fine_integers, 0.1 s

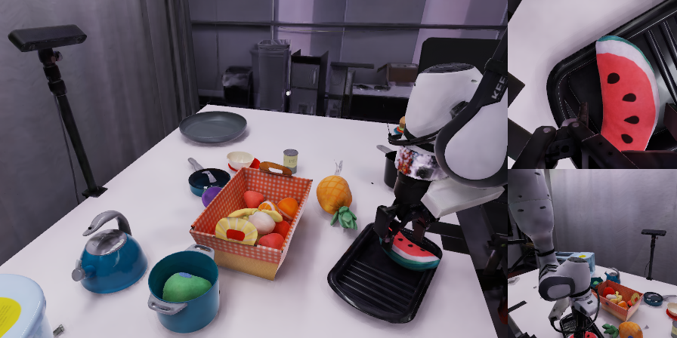R 380 -75 46, -2 0 -100, 77 63 -1, 74. Camera 503 503 511, 27 -82 -50, -95 -31 0
37998,-7514,4578,-13342,-28209,99,7449

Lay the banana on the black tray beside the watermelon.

39277,-7702,4572,-13529,-28315,8,7772
